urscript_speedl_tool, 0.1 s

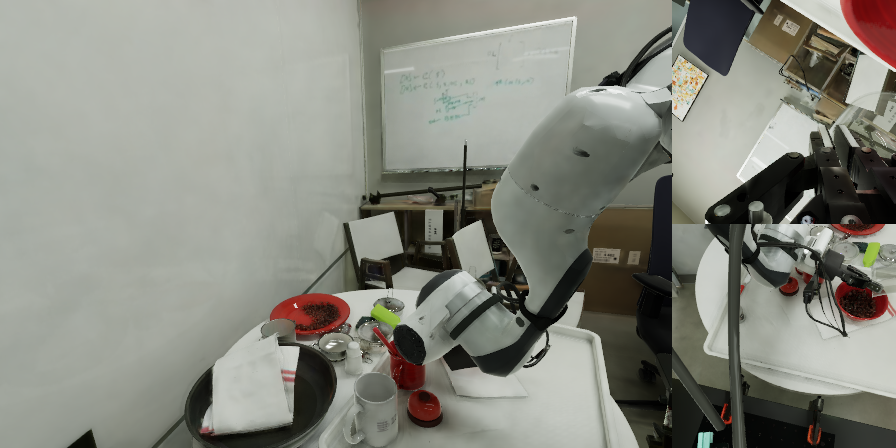R 338 394 724, 69 16 71, -67 52 53, 6. Camera 546, -1 24 97, 100 6 0

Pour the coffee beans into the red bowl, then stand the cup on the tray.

speedl(in_tool([-0.002, -0.006, 0.000, 0.00, 0.00, 0.00]), a=5)
rq_move(255)
